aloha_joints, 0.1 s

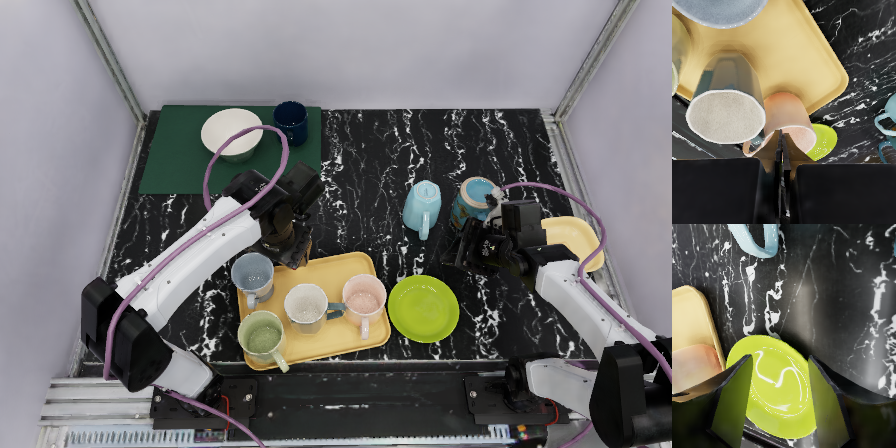R joints 7 66 35 -22 -19 25, 258 -203 87, 53 39 -75, -4 -87 -49, 47. L joints -40 85 81 -78 -8 -103, 214 115 184, 19 2 -98, 88 -44 17, 0. Camera -164 53 958, 51 -1 -86, -1 -100 0
[-0.698, 1.481, 1.406, -1.361, -0.140, -1.802, 0.00, 0.127, 1.154, 0.610, -0.377, -0.325, 0.433, 0.53]

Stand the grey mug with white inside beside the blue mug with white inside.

[-0.747, 1.545, 1.442, -1.404, -0.168, -1.841, 0.40, 0.126, 1.161, 0.611, -0.381, -0.329, 0.435, 0.54]
